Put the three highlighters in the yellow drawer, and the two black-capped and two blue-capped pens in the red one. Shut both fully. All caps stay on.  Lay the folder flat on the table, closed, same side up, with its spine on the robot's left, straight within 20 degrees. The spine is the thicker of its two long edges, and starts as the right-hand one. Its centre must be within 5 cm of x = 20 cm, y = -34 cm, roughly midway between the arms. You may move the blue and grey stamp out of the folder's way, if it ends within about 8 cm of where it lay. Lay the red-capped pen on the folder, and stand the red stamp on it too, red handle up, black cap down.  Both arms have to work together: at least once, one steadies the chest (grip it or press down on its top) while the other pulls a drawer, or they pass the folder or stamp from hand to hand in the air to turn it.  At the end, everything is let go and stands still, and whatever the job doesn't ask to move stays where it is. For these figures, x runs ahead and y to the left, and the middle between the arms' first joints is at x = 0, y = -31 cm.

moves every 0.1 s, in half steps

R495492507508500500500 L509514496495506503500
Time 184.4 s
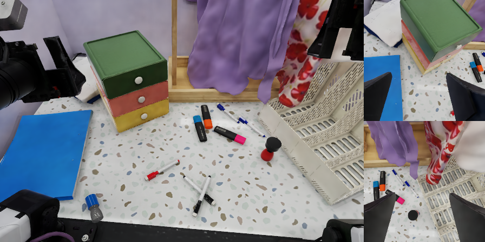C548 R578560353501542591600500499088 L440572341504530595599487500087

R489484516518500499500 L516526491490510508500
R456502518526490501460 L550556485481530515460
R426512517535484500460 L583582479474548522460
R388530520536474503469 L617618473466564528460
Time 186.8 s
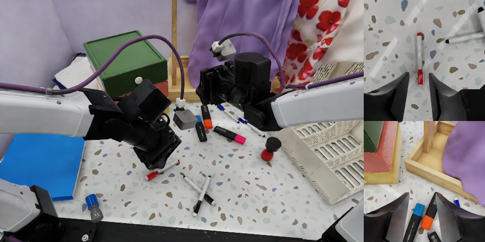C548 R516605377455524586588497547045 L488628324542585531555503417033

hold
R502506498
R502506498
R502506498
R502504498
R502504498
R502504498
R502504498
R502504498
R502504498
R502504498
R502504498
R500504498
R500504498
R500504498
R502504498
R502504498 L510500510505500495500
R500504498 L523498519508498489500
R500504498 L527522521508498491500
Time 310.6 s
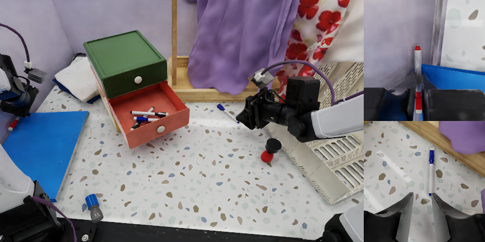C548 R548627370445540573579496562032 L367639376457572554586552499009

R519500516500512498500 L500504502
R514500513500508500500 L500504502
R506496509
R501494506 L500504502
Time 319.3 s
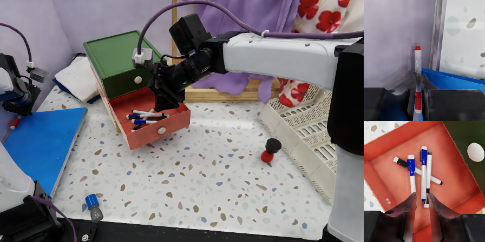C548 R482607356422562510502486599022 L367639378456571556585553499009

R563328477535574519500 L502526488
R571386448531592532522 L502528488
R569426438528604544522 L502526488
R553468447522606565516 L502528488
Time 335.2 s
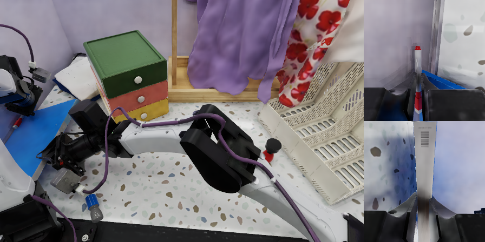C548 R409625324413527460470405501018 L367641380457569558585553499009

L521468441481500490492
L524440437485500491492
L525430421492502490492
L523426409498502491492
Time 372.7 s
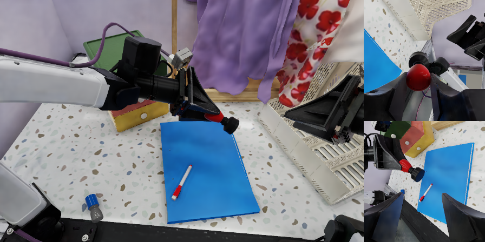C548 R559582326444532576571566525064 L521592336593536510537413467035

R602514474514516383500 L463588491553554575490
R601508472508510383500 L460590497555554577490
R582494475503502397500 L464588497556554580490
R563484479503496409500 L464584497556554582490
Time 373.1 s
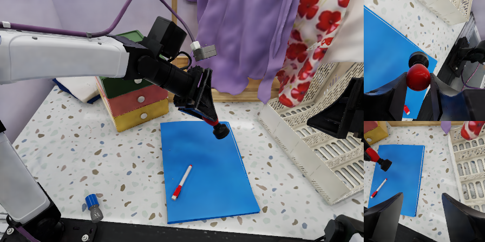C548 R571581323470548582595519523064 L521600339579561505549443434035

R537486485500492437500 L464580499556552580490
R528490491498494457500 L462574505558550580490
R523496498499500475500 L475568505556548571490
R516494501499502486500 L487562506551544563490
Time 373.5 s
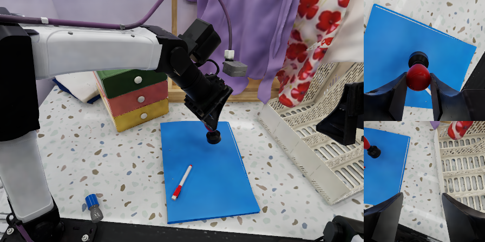C548 R574581321478554581596499527064 L522609341558581511542482411035

R511494504499502494500 L491564502540534548490
R505490505 L490568500528526538490
R503490507 L478572496515516529490
R503488507 L474576495506508521490
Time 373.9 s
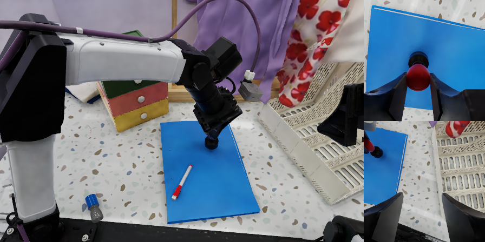C548 R575581321479555581596497527064 L523618341546587516530502405035

R503490507 L471568493499504516490
R501492504 L472562489495502513490
R500496502 L478546490496502511490
L479534490496500509490
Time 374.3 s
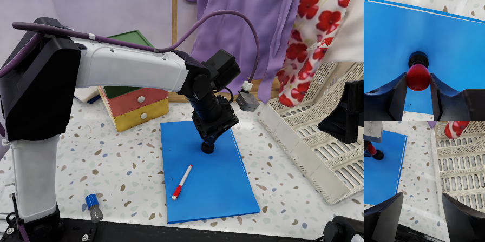C548 R575580321479555581596497527064 L522624341543589517529504404035

L480528488494500509490
L476528485494500509490
L476528485494500509490
L476528485494500509490
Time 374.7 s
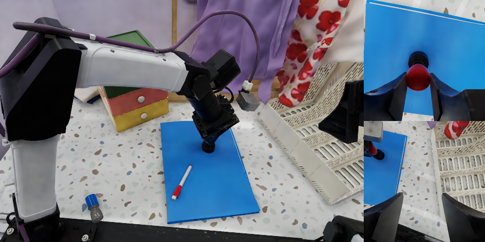C548 R575580321480555581596497527064 L522624341544588517529504404035

L476528485492500511490
L474528485492500511490
L474526485492500511522
L472526485492500511522
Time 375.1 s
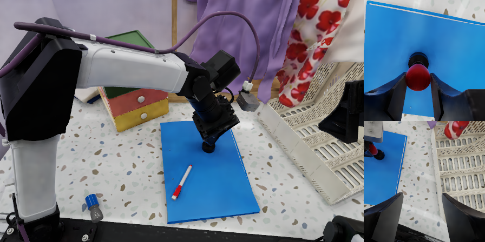C548 R575580321480555581596497527064 L522625341544588517529504404046

L474526485492500511519
L485510491495500507500
L496498499
L500492502
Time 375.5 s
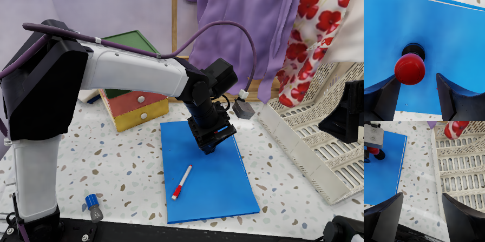C548 R575580321480555581596497527064 L519629339539591514529502404056

L503490505
L494484499500500502500
L485480493497498506500
L486448497500492500500
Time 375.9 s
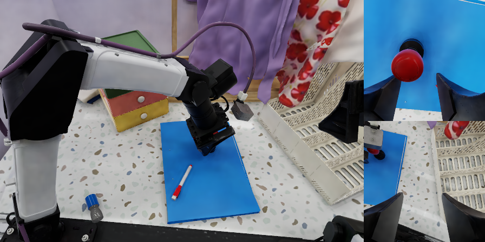C548 R575580321480555581596497527064 L517629337536592512528501404056

L492416509505486493500
L468390508511474484500
L440370503517462477500
L393384486515454476500
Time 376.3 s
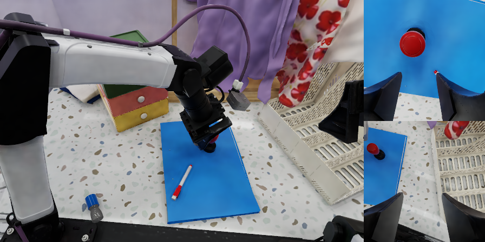C548 R575580321480555581596497527064 L514620337537591516534503406056

L358412474512448482500
L344446465506450489500
L345464459503456493500
L345466459501464492500
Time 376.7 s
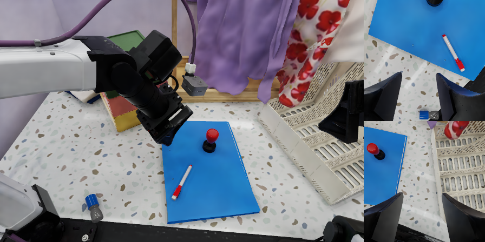C548 R575580321480555581596497527064 L491609331539587529554504416056

L345462459504468491500
L361460470506472489500
L382464476506476489500
L422478483503486493500
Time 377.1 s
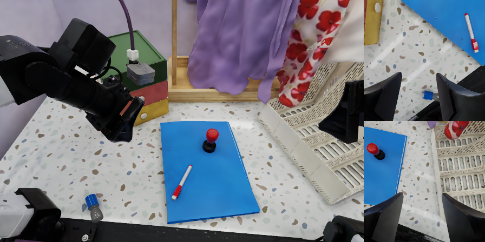C548 R575580321480555581596497527064 L466600328537582543571505430056

L451492489499494496500
L482504488
L496508489496504497500
L503506493
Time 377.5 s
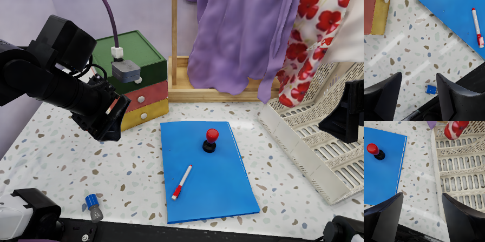C548 R575580321480555581596497527064 L462599327536582544572505431056

L503504494
L505502495
L505502497
L505500497
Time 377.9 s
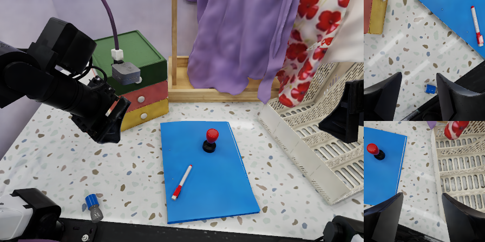C548 R575580321480555581596497527064 L462600326537583543572504430056

L504498501
L504498503
L502498502
L501498504
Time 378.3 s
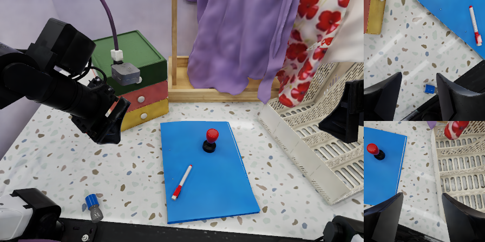C548 R575580321480555581596497527064 L462600326538582542571503430056

L501498504
L501498504
L501498504
hold
hold
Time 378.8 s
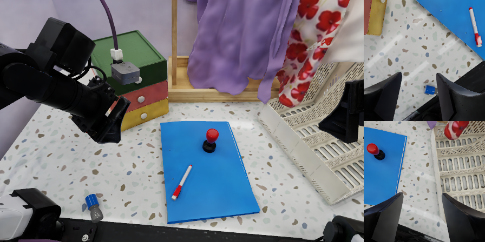C548 R575580321480555581596497527064 L462600326538582543572503430056

hold
hold
hold
hold
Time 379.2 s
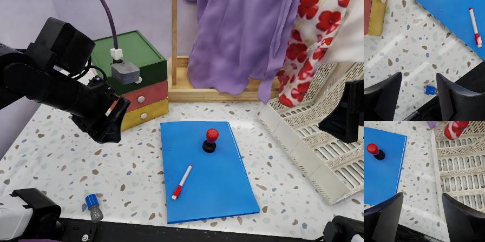C548 R575580321480555581596497527064 L462600326538582543572503430056

hold
hold
hold
hold
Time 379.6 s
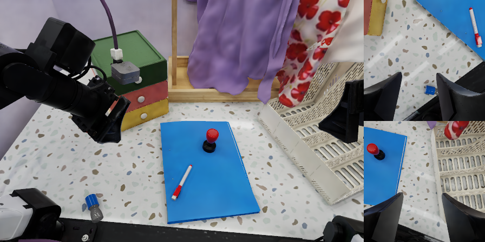C548 R575580321480555581596497527064 L462600326538582543572503430056

hold
hold
hold
hold
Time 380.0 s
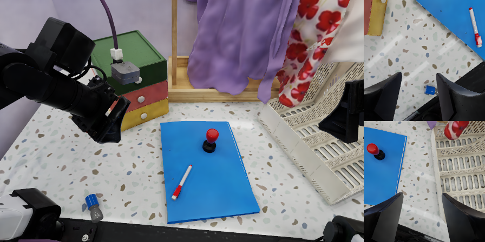C548 R575580321480555581596497527064 L462600326538582543572503430056

done
